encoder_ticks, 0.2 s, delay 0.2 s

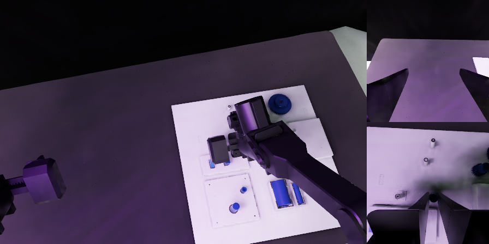R joints 9 101 58 -19 4 8, 395 -199 28, 45 0 -89, 0 -100 0, 11. L joints 0 71 73 -45 1 -1, 352 245 267, 74 -2 -68, 0 -100 3, 86. Camera 157 -4 754, 40 -8 -91, -21 -98 -1
2151,3203,2702,1829,2093,2138,11,2047,2856,2880,1538,2062,2036,86

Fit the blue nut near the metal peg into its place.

2237,3204,2765,1762,2131,2214,0,2047,2856,2880,1538,2062,2036,86
